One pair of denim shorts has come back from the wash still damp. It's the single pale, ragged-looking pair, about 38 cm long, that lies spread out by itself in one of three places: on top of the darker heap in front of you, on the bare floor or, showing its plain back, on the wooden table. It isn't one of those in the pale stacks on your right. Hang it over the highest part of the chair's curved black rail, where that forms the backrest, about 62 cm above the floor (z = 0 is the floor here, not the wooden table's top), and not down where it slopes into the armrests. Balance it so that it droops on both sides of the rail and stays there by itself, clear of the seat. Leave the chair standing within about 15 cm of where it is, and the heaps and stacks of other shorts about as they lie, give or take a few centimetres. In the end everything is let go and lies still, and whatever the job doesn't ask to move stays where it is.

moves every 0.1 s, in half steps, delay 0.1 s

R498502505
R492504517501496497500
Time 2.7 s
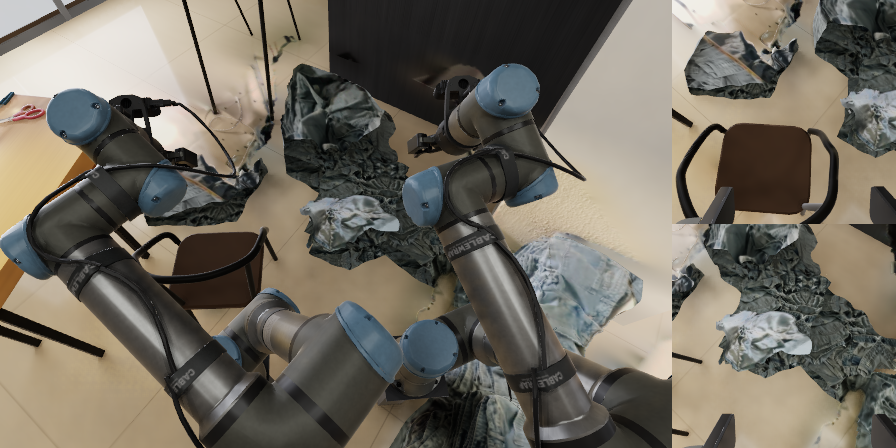C558 R556652392494588547600502508088 L411653381494588547599500511087

R486510537501492497500
R479518558502486495500
R473528579504482494500
R467536595505478491500
R465550609506476489500
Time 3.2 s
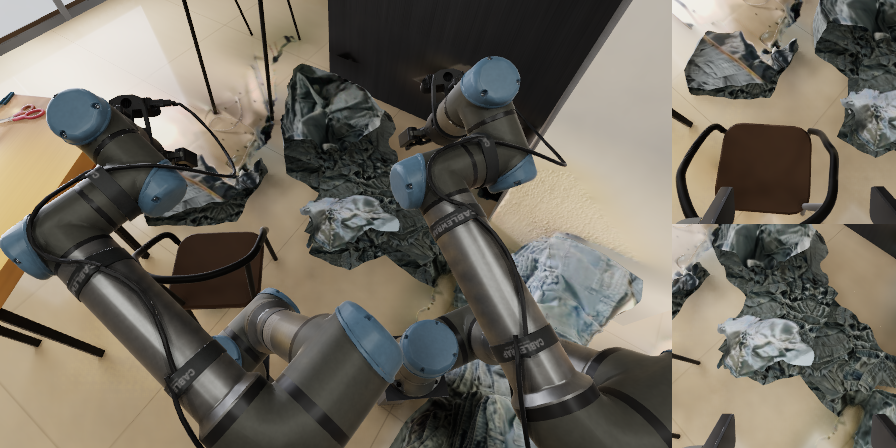C558 R551656404493588548598498517088 L411653381494588547599500511087

R464564621505472487500
R463578630507470486500
R463596634506466484500
R465610638508464483500
R469628636509462481500
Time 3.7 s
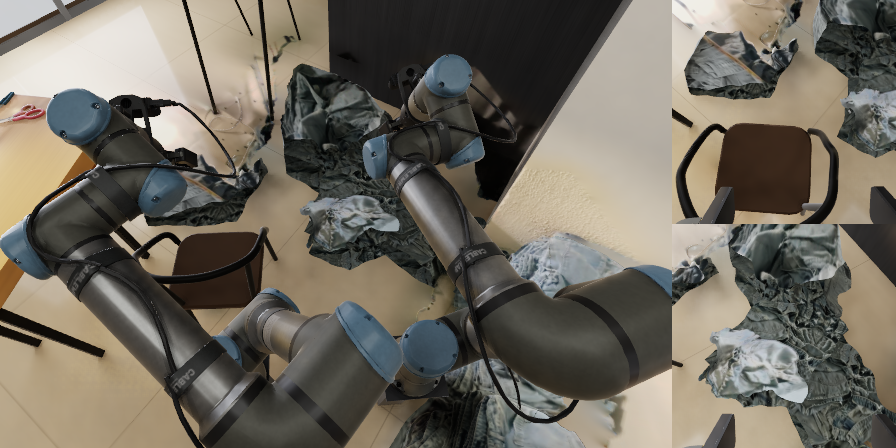C558 R543673432491586550591486540088 L411653381494588547599500511087

R473644632509462481500
R478660623510460478500
R484672613510458478500
R492684601511458477500
R500696586510458478500
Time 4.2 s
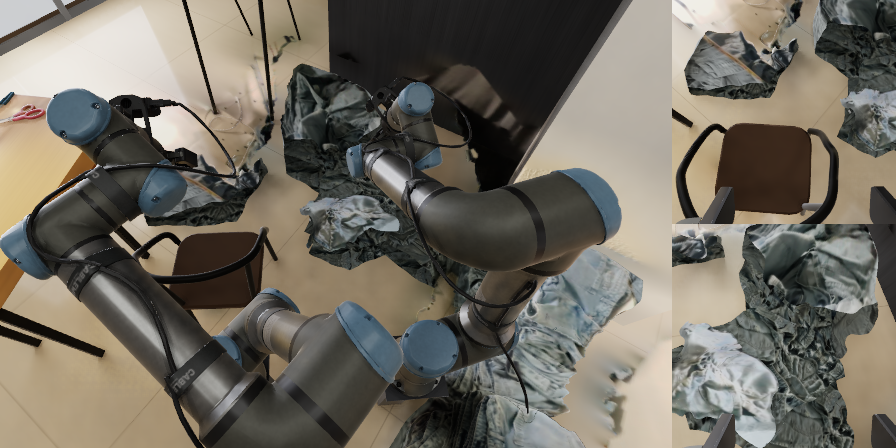C558 R537707461488584554570469564088 L411653381494588547599500511087

R505702568511458475500
R512704550511458475500
R517704532511460475500
R523704511511460475500
R526696494511462475500
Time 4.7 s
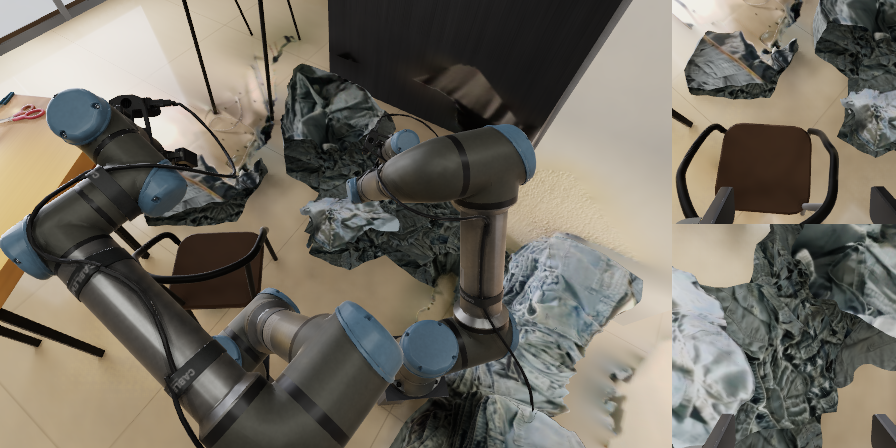C558 R538753474486581557539452579088 L411653381494588547599500511087

R530688479511462477500
R532676465510466478500
R532664454508468479500
R530648446508470479500
R531632444509472481500
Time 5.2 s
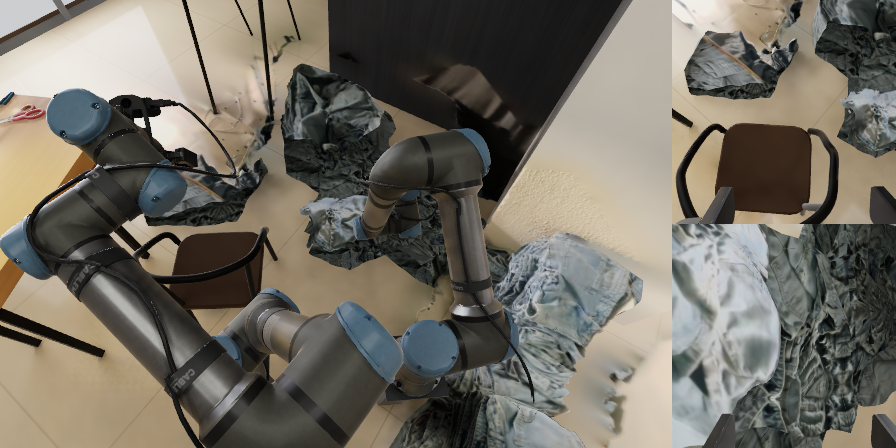C558 R545793468484579559506441581088 L411653381494588547599500511087

R528614443508474483500
R527598443506478484500
R522580448505482487500
R518564454506486489500
R514546465503490492500
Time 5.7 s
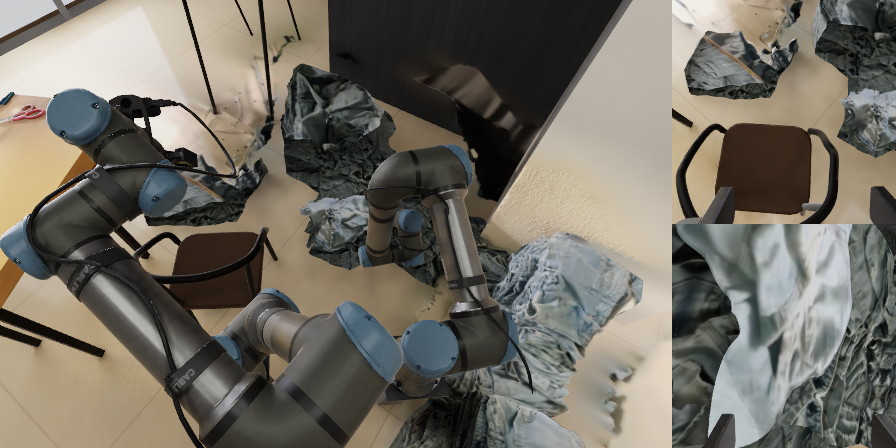C558 R550816456483578560484437576088 L411653381494588547599500511087

R510528478502494495500
R505512491
R503504496
hold
hold
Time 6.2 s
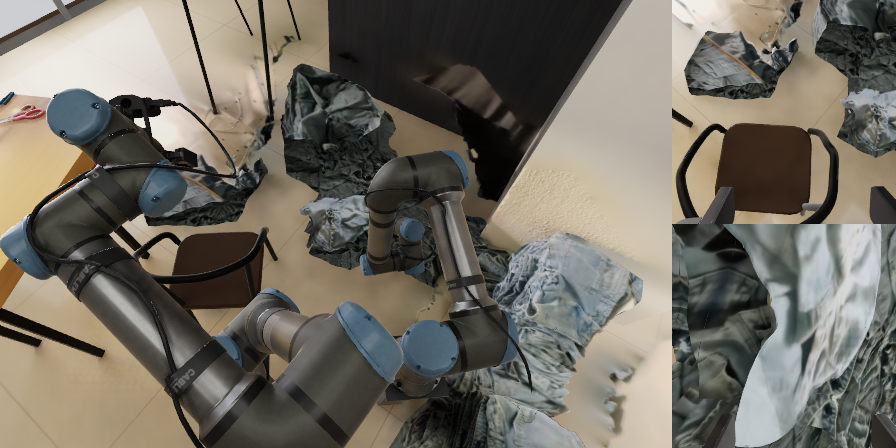C558 R552821452483578561479437575088 L411653381494588547599500511087

hold
R501512502
R499524503503500501500
R498524505
R498524505
R496526506503500501500
R496532506
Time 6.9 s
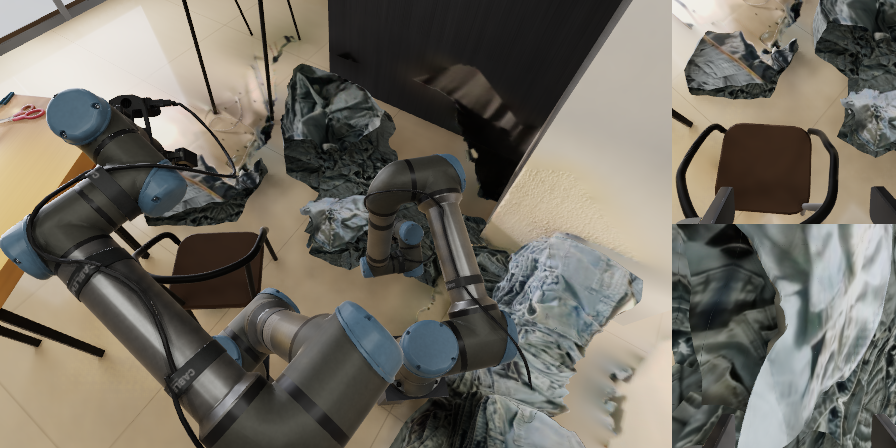C558 R552826453483577562479436574088 L411653381494588547599500511087

R496530506504500503500
R496528506
R496526506504500503500
R498518505
R497514508
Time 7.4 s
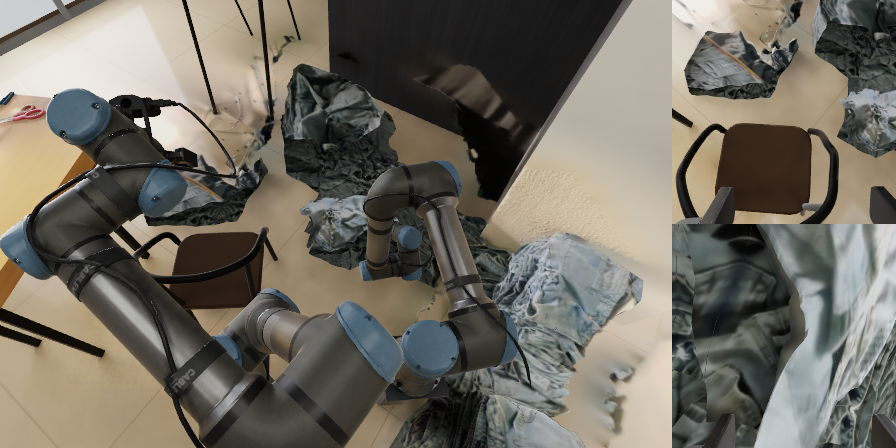C558 R551832454482575563480434572088 L411653381494588547599500511087

R496512511
R496514511
R496514511501498502500
R495512509
R495510509
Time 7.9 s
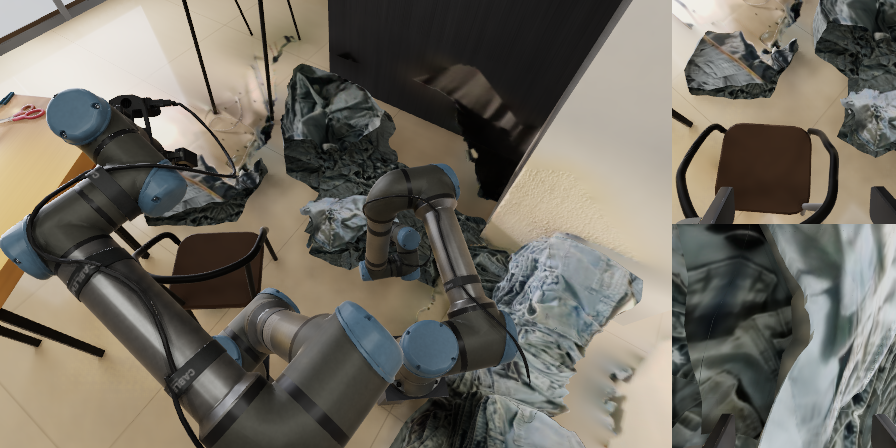C558 R550835456481574564480433572088 L411653381494588547599500511087

R497510508
R498506505
R496504506
R496500506
R495500509
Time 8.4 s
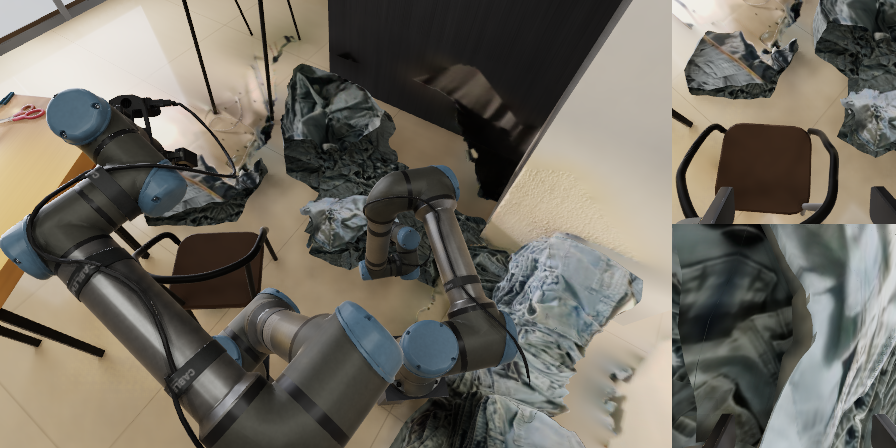C558 R550837457481574564480433572088 L411653381494588547599500511087

R495500509
R495498509
R495498509
R495498509
R495498509
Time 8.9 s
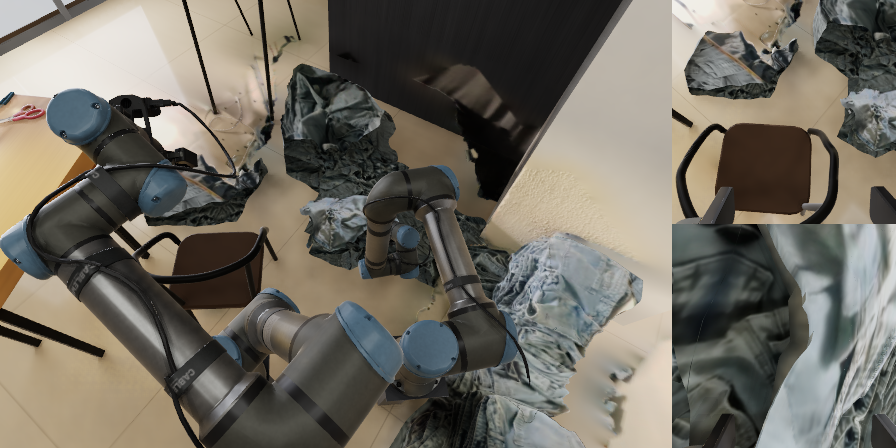C558 R550837458481575564480433572088 L411653381494588547599500511087

R495498509
R495498509
R495498509
R495498509
R495496509
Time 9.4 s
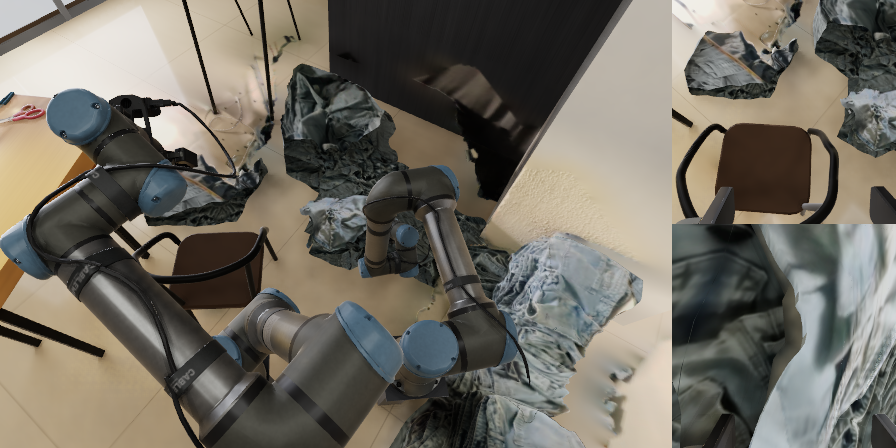C558 R550837460481575564480433572088 L411653381494588547599500511087

R495496509
R495496509
R495496509
R496496506
R496496506
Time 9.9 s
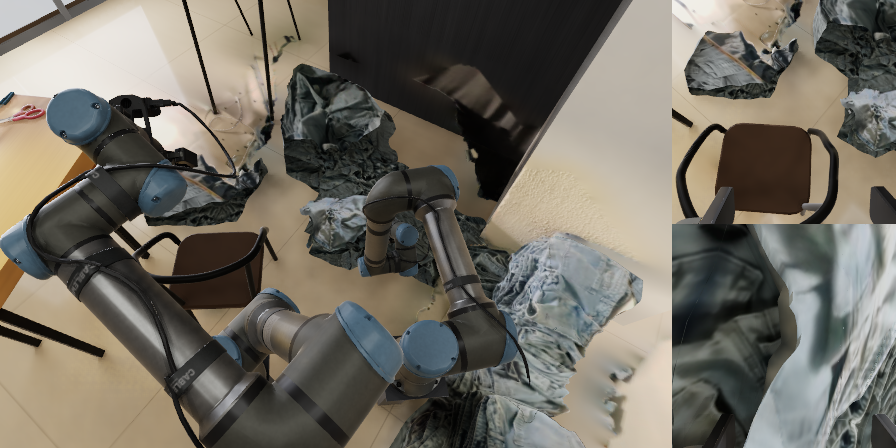C558 R549837460481575564480434572088 L411653381494588547599500511087

R495496504
R497498504
hold
hold
hold
R500500500502500499460
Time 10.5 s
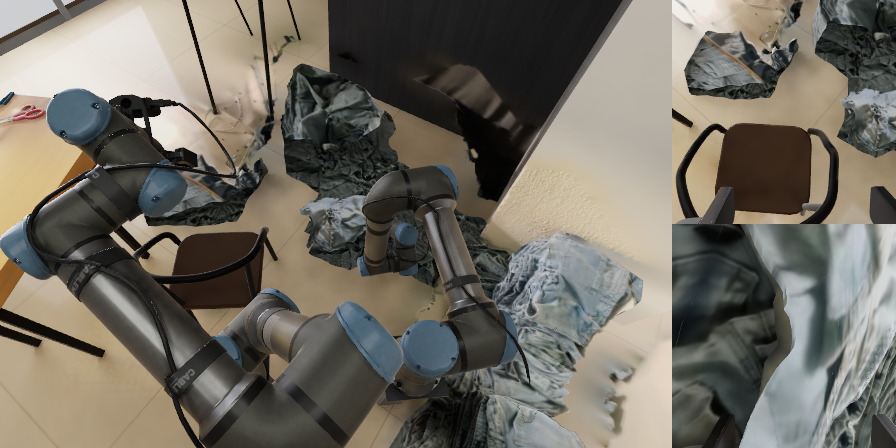C558 R549837461481575564480433572088 L411653381494588547599500511087

R500500500502500499460
R500500500502500499460
R499502498500500500460
R499502498500500500460
R499502498500500500460
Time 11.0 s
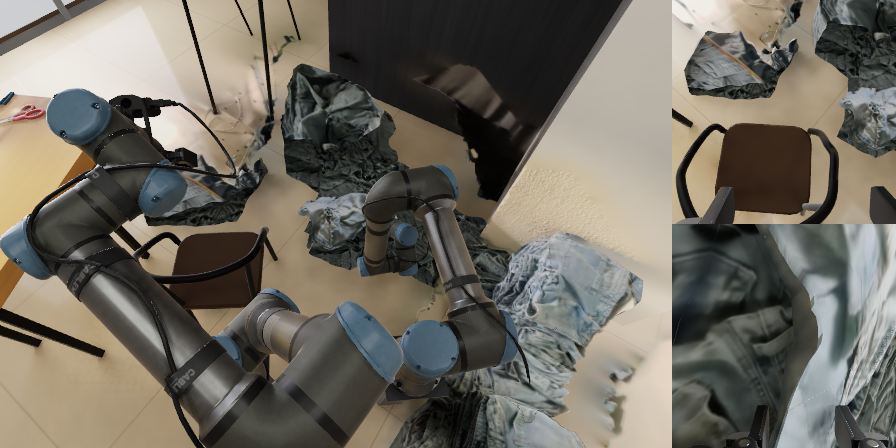C558 R549836461481574565480433571037 L411653381494588547599500511087

R500502500500500500463
R500500500500500500476
R502502499500500500481
R502502499500500500481
R502500499500500500481
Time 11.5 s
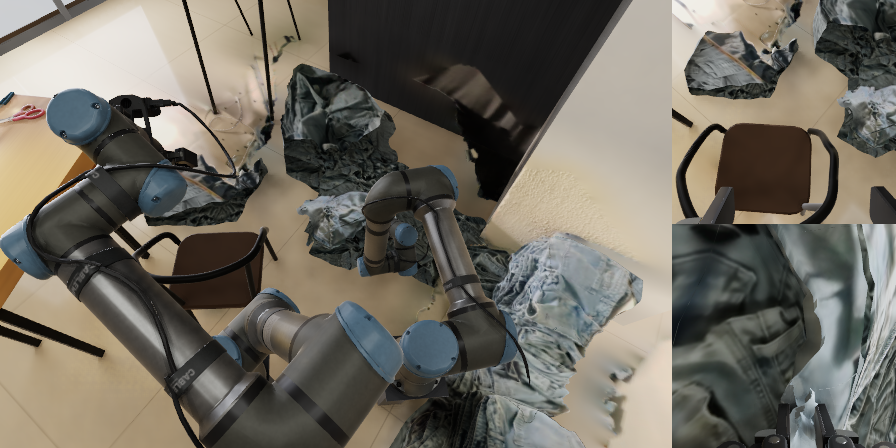C558 R549836461481574565480433571019 L411653381494588547599500511087

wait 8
R500500500500500500536
R500500500500500500536
R500500500500500500536
R498500501500500500526
R498500501500500500513
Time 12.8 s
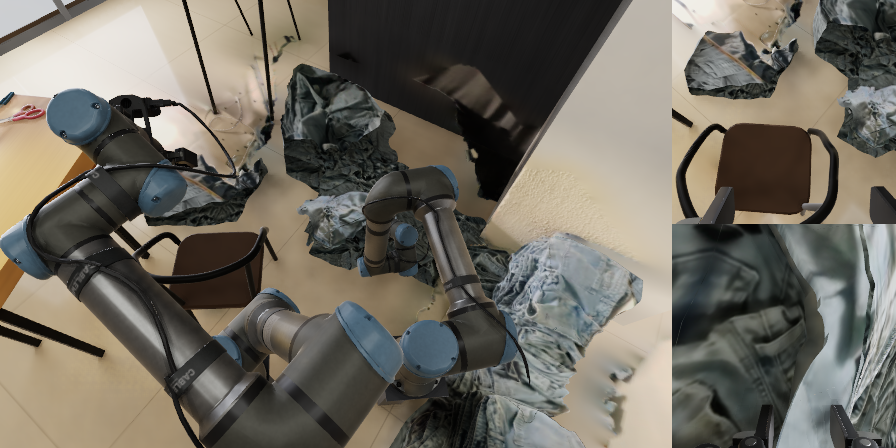C558 R549837461481574564480433571053 L411653381494588547599500511087

hold
hold
hold
hold
hold
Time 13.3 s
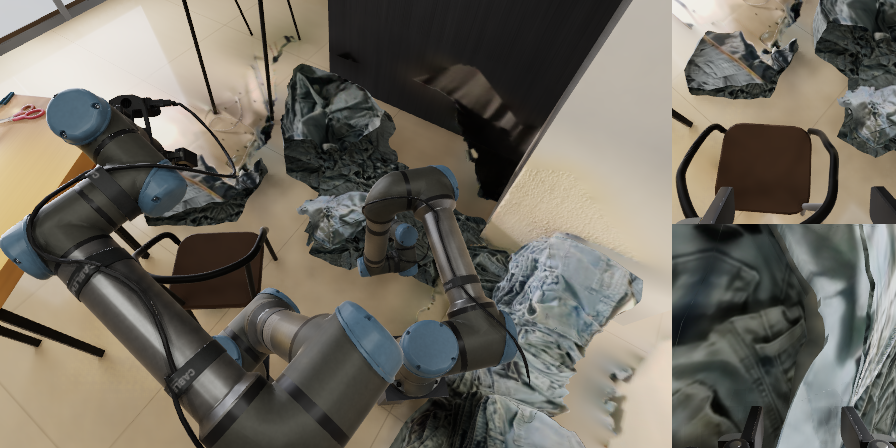C558 R549837461481574564480433571054 L411653381494588547599500511087

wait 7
R499500503507500501500
R498500505513500505500
R497502508526498508500
R497504508534498511500
R500506509529498506500
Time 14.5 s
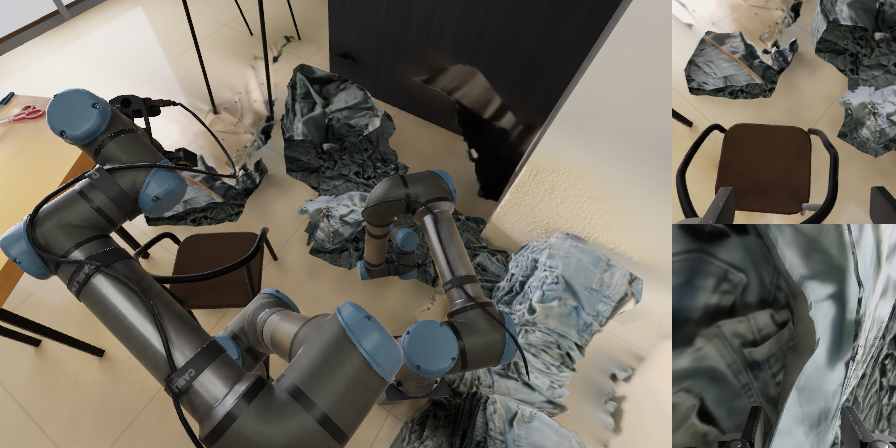C558 R548836463477563574482423561054 L411653381494588547599500511087

R502506508518498505500
R502504508508498503500
R501504506508500503500
R498504505507500501500
R500504504507500501500
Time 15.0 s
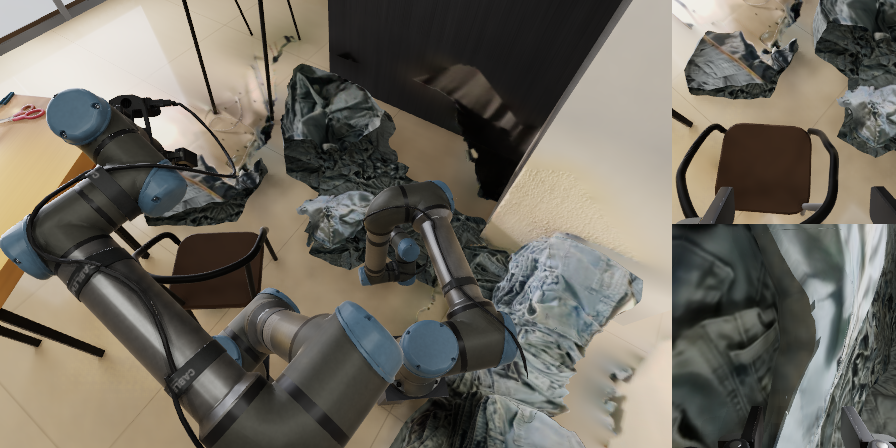C558 R548836465475554580484416552054 L411653381494588547599500511087

R499504503
R499504503
R501504502503500501500
R499504503
R499504503504500503500
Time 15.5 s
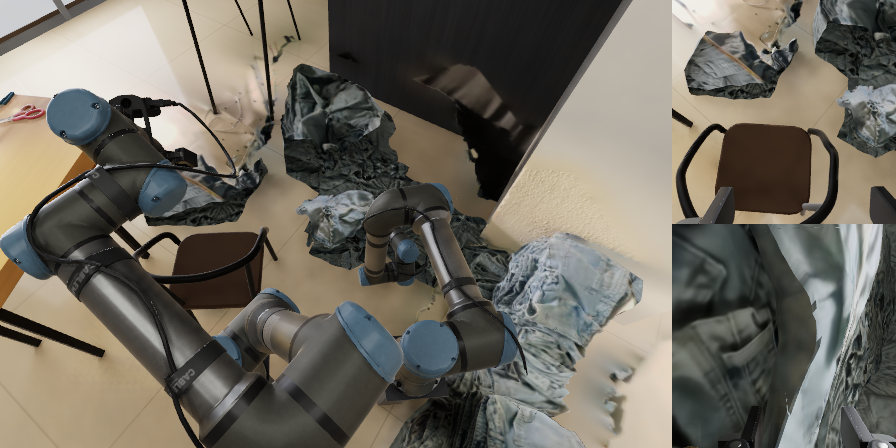C558 R547836466474551582485414549054 L411653381494588547599500511087

R499504503
R499504503503500501500
R501504502504500500500
R501504502
R499504503
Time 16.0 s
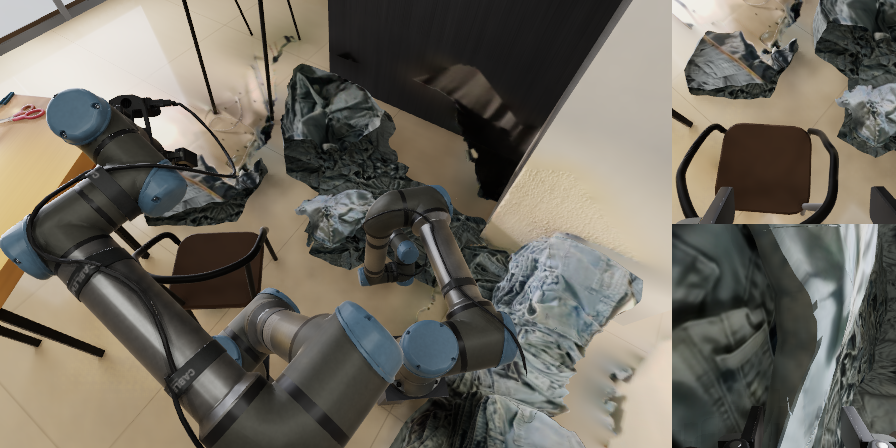C558 R547836468474549583486413546054 L411653381494588547599500511087

R499504503503500501500
R499504503
R499504503
hold
hold
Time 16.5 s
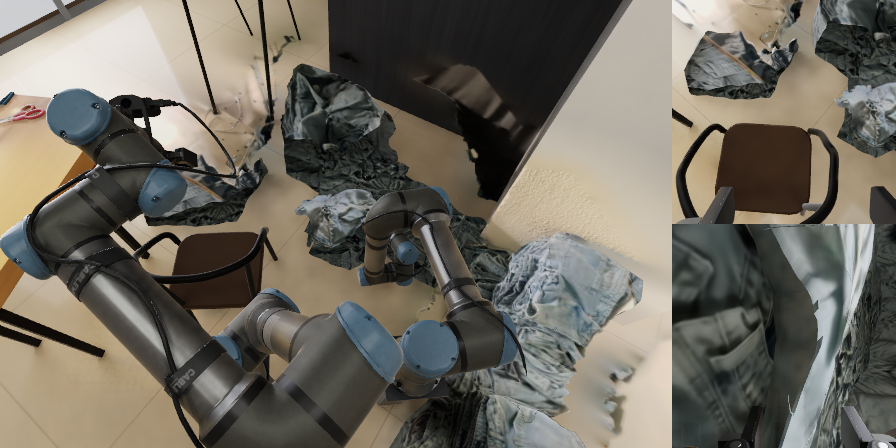C558 R547836469474547584486412545054 L411653381494588547599500511087

R500504496
R500504496
R501502497
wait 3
R500500500502500499460
R500500500503500501460
R500500500503500501460
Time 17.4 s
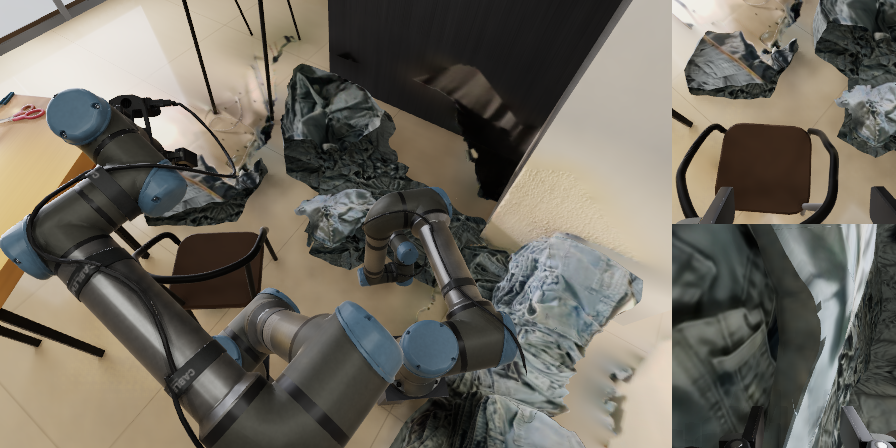C558 R547837468474547584486412545038 L411653381494588547599500511087

R498500501500500500462
R500500500500500500478
R501500502500500500486
R501498502500500500490
R500498500500500500490
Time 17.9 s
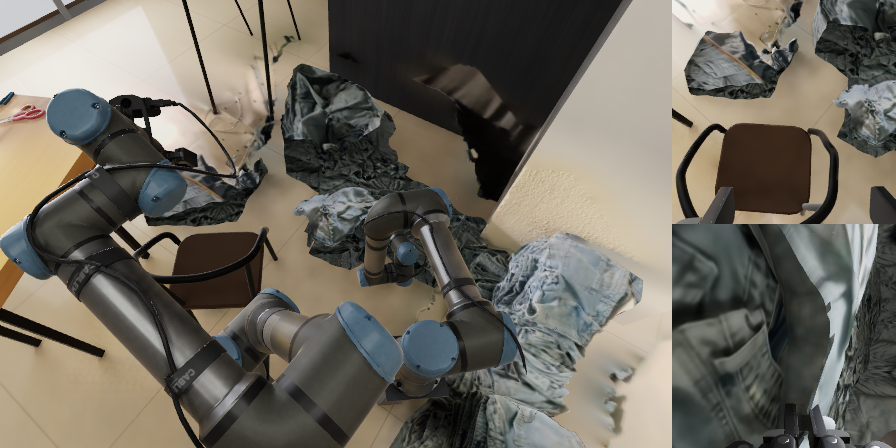C558 R546837468474547584486412545010 L411653381494588547599500511087

R502500499500500500490
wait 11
R497498504
R494492511497498499490
R488482526495498498490
R481466540494496496490
R474454549493496494490
R467442557490494493490
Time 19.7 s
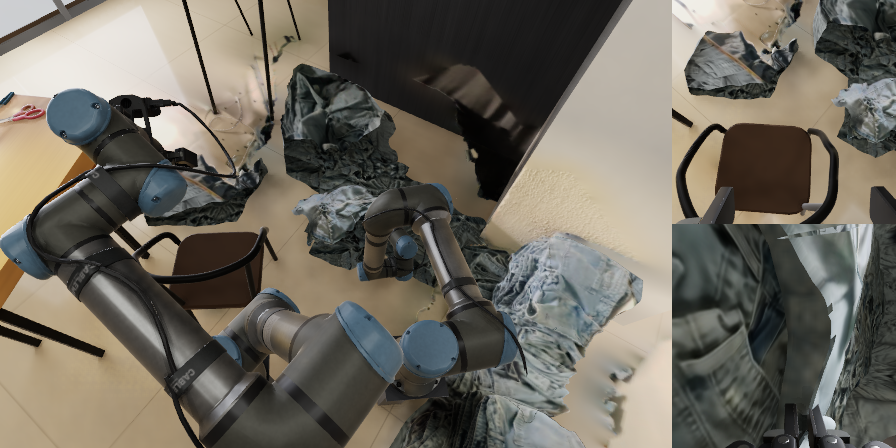C558 R545834473473550582484413547010 L411653381494588547599500511087

R461432562488494493490
R458420566485492492490
R455408565485492492490
R453396560484490490490
R449386552484490490490
